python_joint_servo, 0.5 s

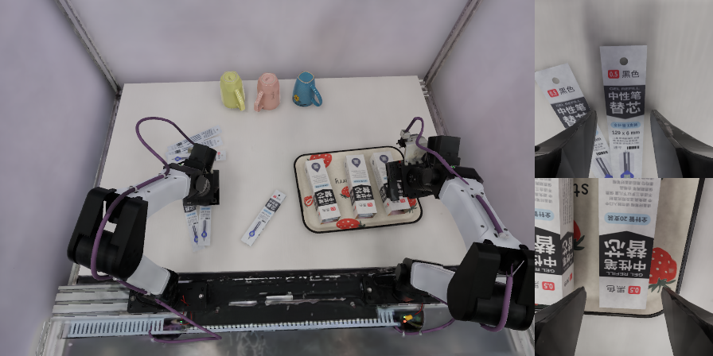R joints -12 70 42 -35 -9 -17, 253 -336 89, 47 7 -88, 14 -99 -1, 73. L joints -20 91 45 -26 -10 -18, 270 227 19, 33 6 -94, 1 -100 -6, 48. Camera -115 39 907, 46 0 -89, -3 -100 -1
right.servo_j([-0.207, 1.215, 0.733, -0.612, -0.161, -0.292])
right.gripper.move(0.073)
left.servo_j([-0.341, 1.586, 0.780, -0.449, -0.182, -0.316])
left.gripper.move(0.048)

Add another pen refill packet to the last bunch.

left.servo_j([-0.335, 1.594, 0.785, -0.447, -0.170, -0.314])
left.gripper.move(0.029)
